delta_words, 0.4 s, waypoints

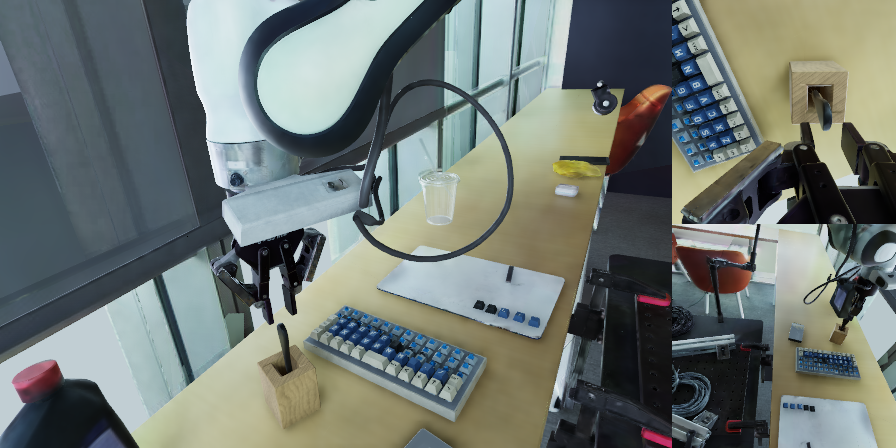R -97 294 416, -2 100 1, -85 -1 -53, 28. Camera 450, -4 41 91, 100 9 0

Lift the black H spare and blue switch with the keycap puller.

R right 2 near 6 ccw 1 tipright 1
